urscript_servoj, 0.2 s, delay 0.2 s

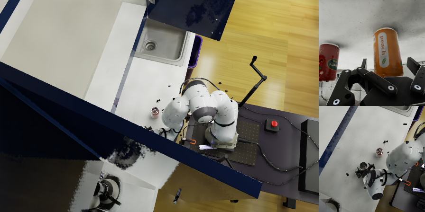R joints 0 23 26 -137 -95 126 147, 515 105 67, 56 -52 -65, 68 73 0, 88. Camera 271 525 1711, 9 -36 -93, -97 -24 0
servoj([0.0035, 0.4035, 0.4513, -2.3863, -1.6651, 2.2008, 2.5693])
rq_move(0)

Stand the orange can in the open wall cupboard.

servoj([0.0093, 0.3981, 0.4483, -2.3883, -1.6602, 2.2003, 2.5678])
rq_move(13)
